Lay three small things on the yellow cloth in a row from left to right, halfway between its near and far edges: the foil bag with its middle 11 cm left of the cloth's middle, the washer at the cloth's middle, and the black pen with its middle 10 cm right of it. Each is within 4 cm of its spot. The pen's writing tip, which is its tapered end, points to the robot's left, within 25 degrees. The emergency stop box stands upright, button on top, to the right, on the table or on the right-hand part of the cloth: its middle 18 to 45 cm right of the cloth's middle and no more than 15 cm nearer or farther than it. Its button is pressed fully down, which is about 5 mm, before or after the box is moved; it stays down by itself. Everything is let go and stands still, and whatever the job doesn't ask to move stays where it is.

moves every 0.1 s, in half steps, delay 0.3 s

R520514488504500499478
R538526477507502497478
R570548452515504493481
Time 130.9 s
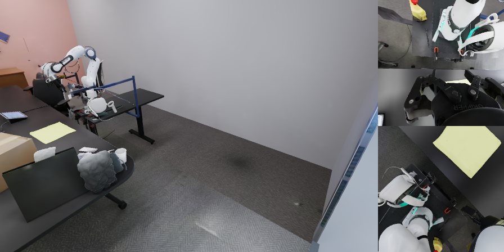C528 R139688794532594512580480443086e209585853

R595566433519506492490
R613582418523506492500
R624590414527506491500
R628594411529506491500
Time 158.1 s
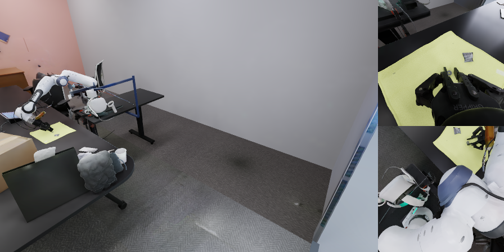C528 R138756697568571517525499403028e151639768

R505448670497474507500
R506464698495468507500
R509474712492466510500
R512476716492466510500
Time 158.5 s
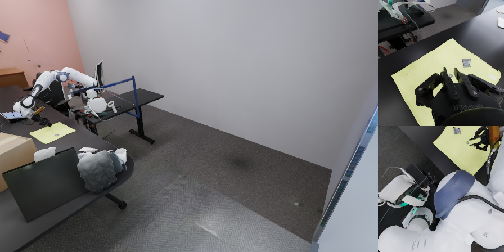C528 R137745707567572520531498405028e152628773

R514474717490464510500
R516472715490464510500
R515472711489464508500
R514472709489464508500
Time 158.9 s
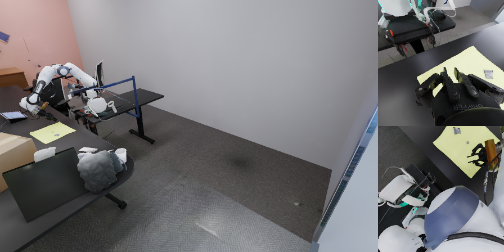C528 R136743734562573529545498411028e156613781

R514472707491462506500
R514472705491462506500
R513474701491462504500
R512474697489462504500
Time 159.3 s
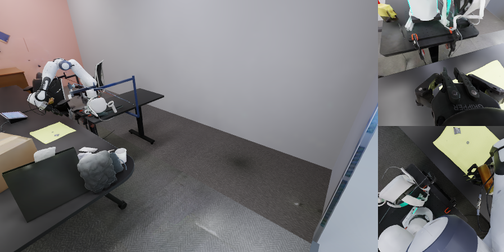C528 R136740764556574538559497419028e160602792

R514476695488462502500
R515478692490462502500
R522488685490464500500
R529498678487464498500
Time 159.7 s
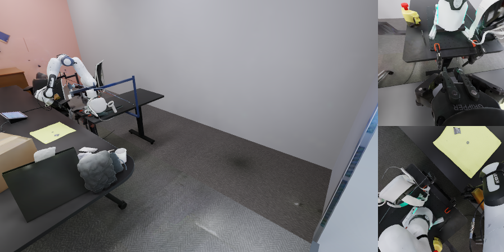C528 R135737793549574547571497430028e165593803

R539514657487468498500
R546528640487472498500
R549538611487478498500
R551544590487480498500
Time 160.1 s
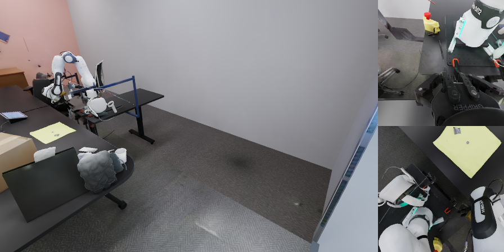C528 R137737821542573554581496441028e168588813

R547544567487484498500
R542544551487486498500
R535540536489488498500
R528538529491490498500
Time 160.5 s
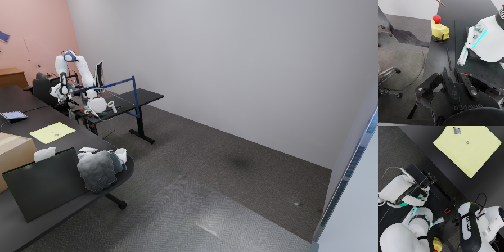C528 R143742837539573556585495447028e168587817

R522532522491490498500
R520528519492492499500
R517524515492492499500
R515522514492492499500
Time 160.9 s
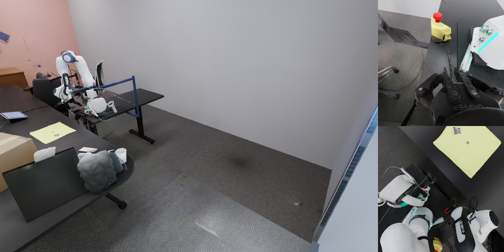C528 R147747842539573556586493449028e166588817

R512516510492494499500
R509512506492494499500
R509508504492494501500
R507506503492494501500
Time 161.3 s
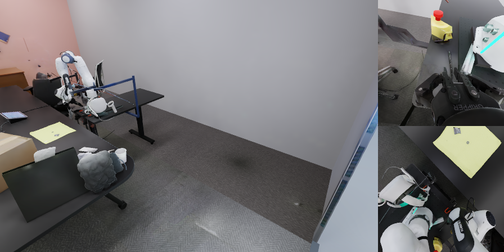C528 R148749843539573556586493450028e164589816

R507506503492494501500
R509506502492494501500
R509504502494496499500
R506500501494496499500
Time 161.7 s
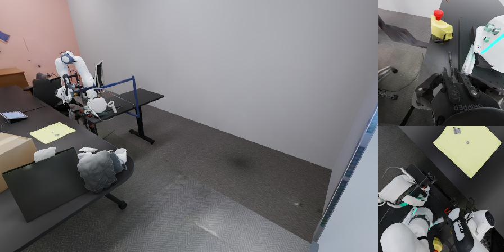C528 R148750844538573556587493450028e163590815

R502498498
R499496496
R499496496
R500496498
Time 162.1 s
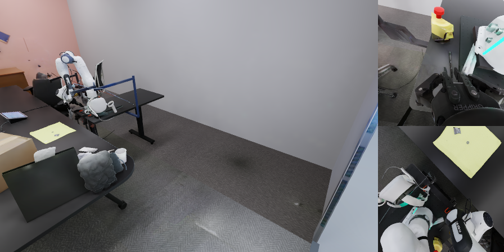C528 R149751844537575555587491452028e164590816

hold
hold
hold
hold
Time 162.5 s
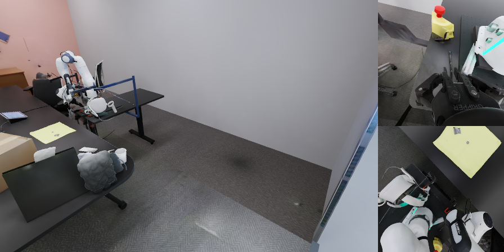C528 R149750844537576554588491453028e164589817

hold
R505506503
R509512506
R511518506
R512524508
R510526508
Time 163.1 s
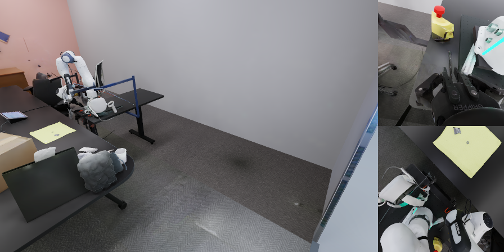C528 R150750844537575554588491453028e164589817

R508526509
R505526507
R505524507
R503522507
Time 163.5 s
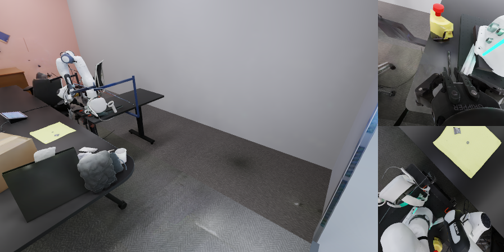C528 R152752844537576554588490453028e163590816

R503522507
R503522506504504501500
R503522504505504503500
R501522504505504503500
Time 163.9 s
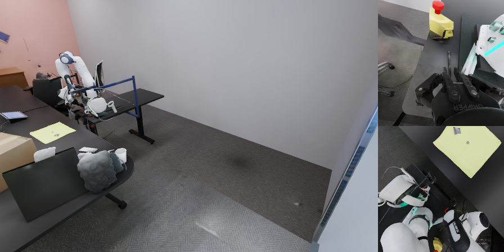C528 R152754845537576554588490454028e161591815

R498522502505504503500
R498518502
R496516503
R496514501
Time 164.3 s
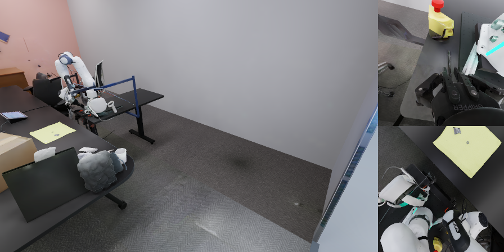C528 R153755845537576553588490453028e160592813

R494512501
R494512501
R494510501
R494508499
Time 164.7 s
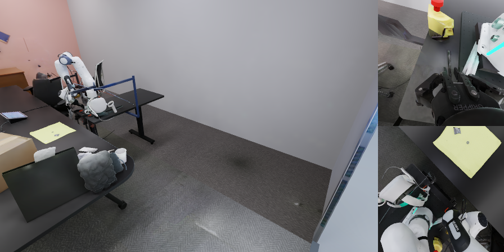C528 R153756845537576553588490453028e159592813

R494508499
R494508499
R494508499502498500473
R494508499502498500473
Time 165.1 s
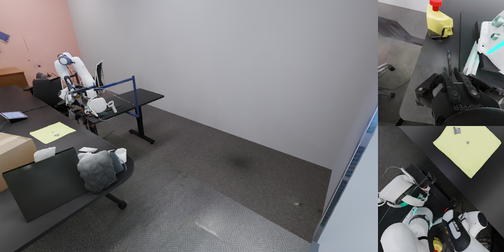C528 R153756845537576554587491451028e159593812

R496508501502498498476
R502506500502498498485
R506506497500498498494
R507502497500500498495
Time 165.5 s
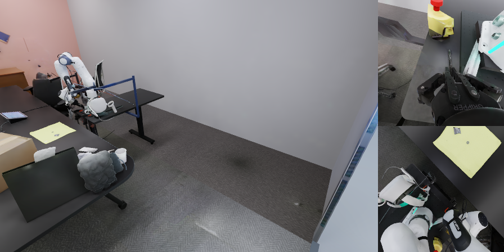C528 R152756846537575554587492452007e158593812

R507502497500500498495
R507502497
R507502497
R507502497
R507502497
R507502497
R507502497
R507502497
R507502497
R507502497
R507502497
R507502497
R507502497
R499478494
R490454492
R472420469
R457390445
R451378410494494499495
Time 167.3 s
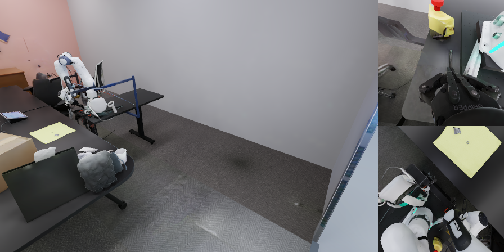C528 R152756846537575555587492452006e160592813

R452378385489488498495
R461404357484474499495
R468430339479464498495
R478460329477452498495
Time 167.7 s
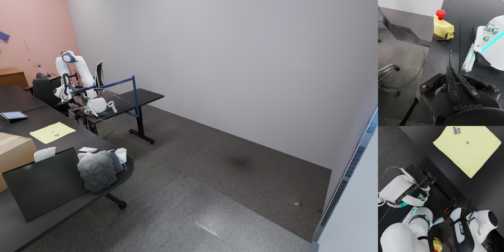C528 R142743837535575555588494453006e168587818

R484480326479444498495
R484492326482440499495
R482502324484438501495
R477508323486436501495
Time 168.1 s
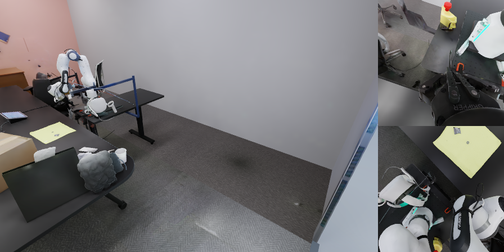C528 R136736812521582553596493473006e177585818

R475514324490436500495
R469516325496434503495
R465518325499432504495
R463518324503432506495
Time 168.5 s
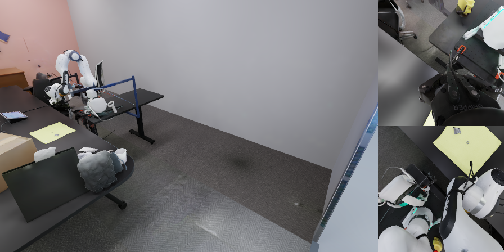C528 R132737786502587549600495505006e178586811

R463518324507432507495
R463518322512432508495
R463518322514434510495
R465520332518438511495
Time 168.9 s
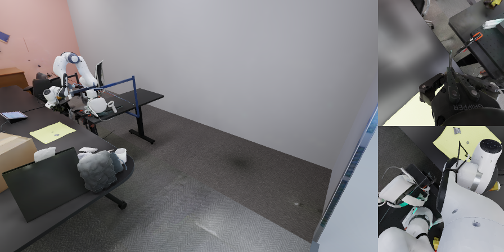C528 R128739760481587545593500538006e176591798

R464522340523442512495
R468528360525450512495
R470532371522456510495
R476538395522464508495
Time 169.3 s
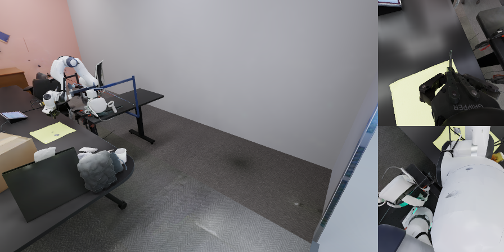C528 R123743734463584539576503565006e175600785

R478540413520470509495
R484540434516478507495
R487538450514484508495
R491530465511488506495
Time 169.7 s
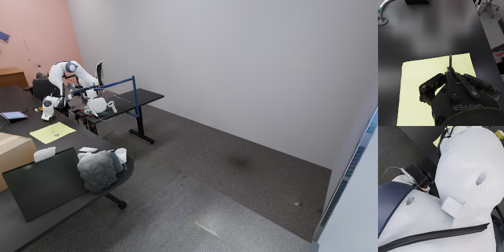C528 R120750718452579537561501579006e174611773

R493524475511490504495
R495514483509492504495
R495506487507494505495
R496500489507496503495
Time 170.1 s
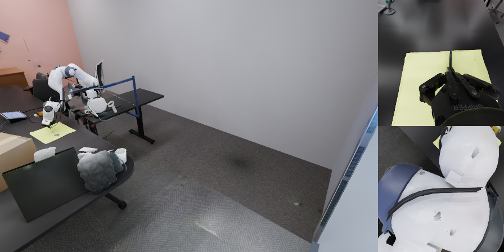C528 R118758713449578537557499582006e173619767

R498496490507496503495
R498490490505496503495
R499486492505496503495
R499486492505496503495
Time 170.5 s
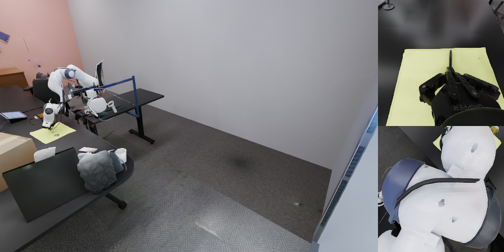C528 R118762712448577537556498583006e173622765

R499486492505496503495
R499486492505496503495
R499486494505496503495
R500488498
R500492500
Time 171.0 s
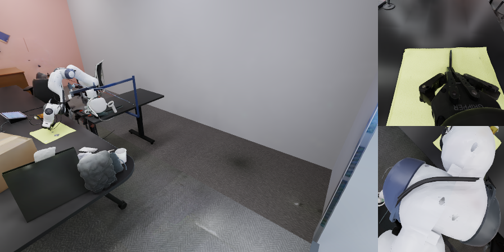C528 R118762711448577537556498583006e173623764

R500496502
hold
hold
hold
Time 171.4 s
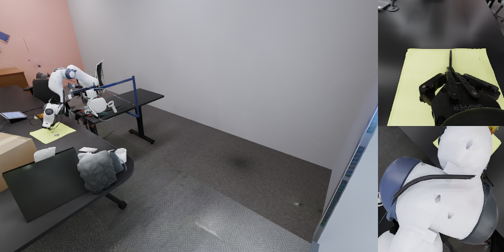C528 R118760711446575537555498584006e174623764

hold
hold
R502500502500502500540
R502498502500502500540
R502474502500502500540
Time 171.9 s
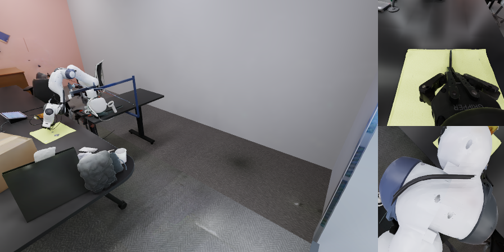C528 R118760711446575538555498584006e174623764

R502448500500502498540
R503416514494506499540
R503392528488512500540
R505400570474528501540
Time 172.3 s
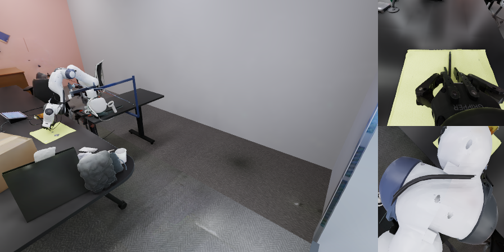C528 R117759711446575538555497584034e175621765

R504414609460542501536
R504440652445558500527
R505458678435570500519
R510466694431580499511
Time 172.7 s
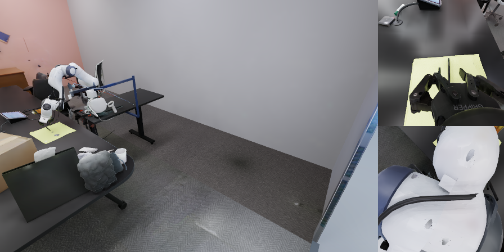C528 R115745714447576537563506578068e175612773

R518466696428584497500
R523464691430586497500
R527460686432588494500
R527460680436590494500
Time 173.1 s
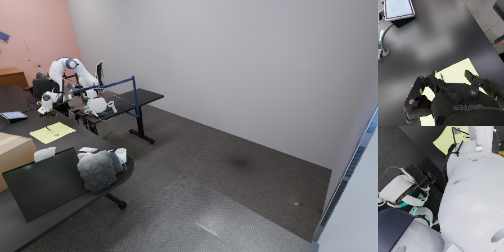C528 R111741739458586530586527544086e174597789

R527460676437592491500
R528460670441596489500
R527460666443596486500
R524460660446598484500
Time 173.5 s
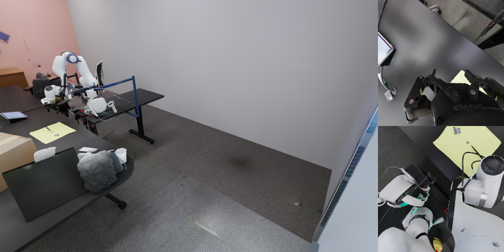C528 R109737767471594520595531493086e176587810

R521460657450596483500
R524460652454594482500
R526462648458594481500
R538466648463596478500
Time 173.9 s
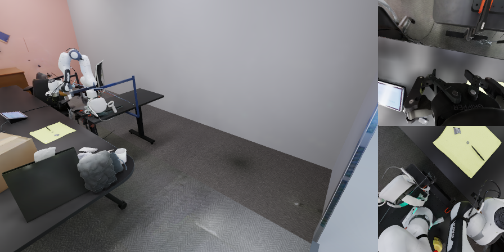C528 R108733794487599509579516440086e182583829

R545468644467596478500
R557472640473598477500
R564474637477600476500
R578478634481602475500
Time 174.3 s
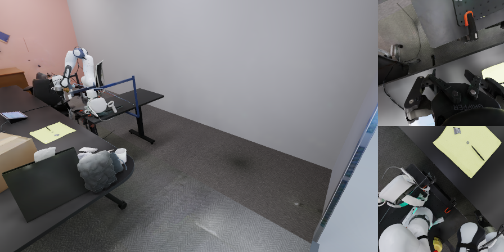C528 R110729820499600496540497408086e191583845

R586482633485602474500
R599488628491602475500
R608490622496600476500
R617496613500594480500
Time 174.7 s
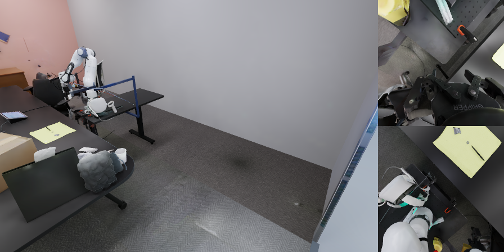C528 R120727844509599486489487401086e203584851

R623500605505588481500
R620504589507578484500
R616506574508570486500
R602506558508560490500e574518458
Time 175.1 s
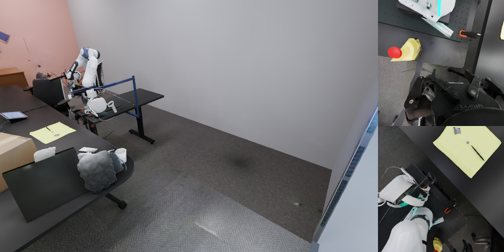C528 R136726865514597480443491418086e214585849

R592506548507552493500e566518459
R576504537507544495500
R562502529505538495500
R549502521506530497500
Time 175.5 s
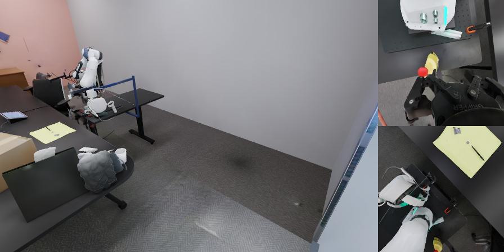C528 R153727877514597479420499440086e222586843

R542504517506524497500
R535504512506520497500
R530504507504518497500
R523502504504514497500
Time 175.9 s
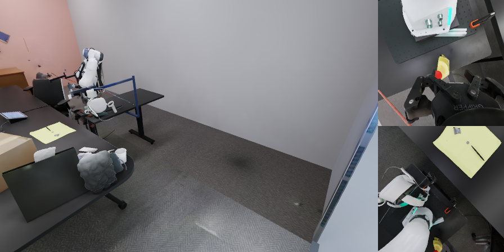C528 R161728882513597478412502453086e225587840

R521504504504512499500
R516502501504510499500e525510493
R512502500502508500500e523510494
R507502497502506500500
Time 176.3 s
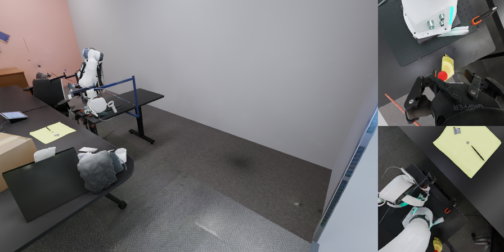C528 R163728884513597478409503458086e226587839

R505500495
R503500493
R503500493
R501500494
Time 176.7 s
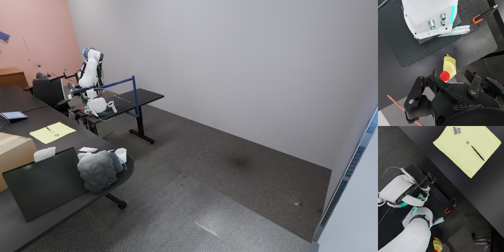C528 R165728885513597478408503460086e226587839

R499498494
R499498496
hold
hold
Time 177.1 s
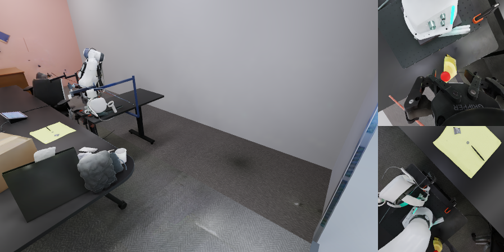C528 R165728884513597479408504461086e228588838

hold
hold
hold
hold
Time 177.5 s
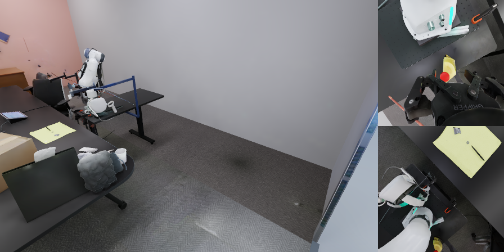C528 R165728884512597479408503462086e228588838

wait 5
R497518496500502500500
R493534493500504500500
R488558490500506500500
R482570491
R484564493
R488558500
R491552506
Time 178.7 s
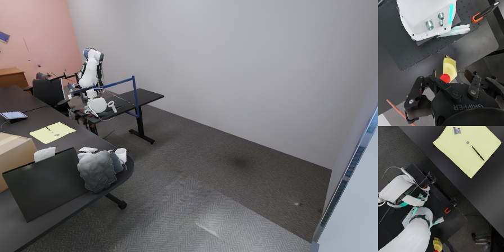C528 R165733882511597478407502464086e224587841

R493548507
R496542509
R496534511
R496528513
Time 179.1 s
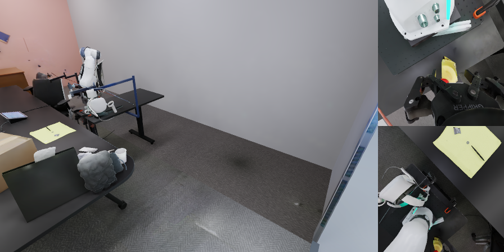C528 R164741881512597477406503465086e212584847

R494526513e435498514
R494524513e435500510
R494524513
R493520516506498501500
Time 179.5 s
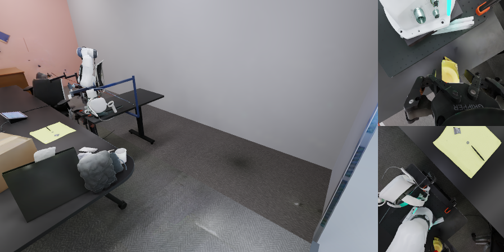C528 R164745880513596476406504465086e202584850

R495514517506498501500
R497508519508498501500
R497504519506498501500
R495502515505498503500
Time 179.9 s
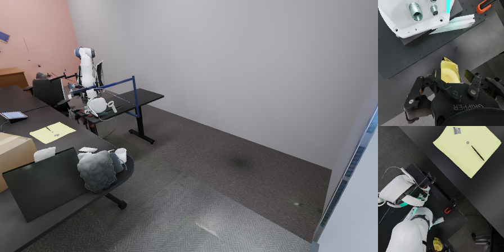C528 R164748880512596476406503466086e196584851

R492502514505498503500
R494502511
R495500507
R499500504
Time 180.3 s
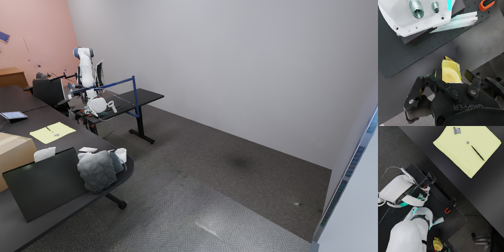C528 R164748881512597477406504466086e192584851

hold
hold
hold
R498500500500500500460
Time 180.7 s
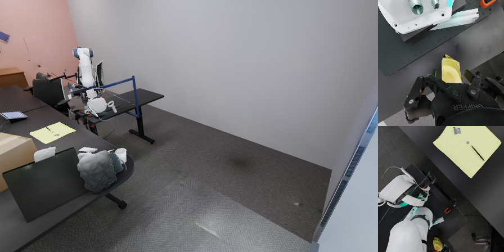C528 R163748882512597479406504465086e191584851

R498500500500500500460
R498500500500500500460
R500500500500500500460
R500500502500500500460
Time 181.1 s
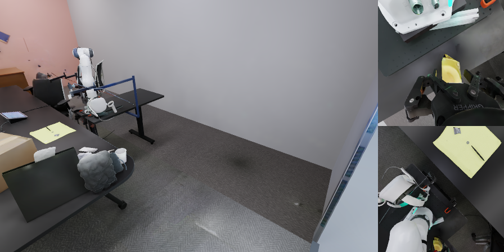C528 R163748882512597479406504465074e191584851

R500500502500500500460
R500500500500500500460
R500500500500500500460
R500500500500500500460
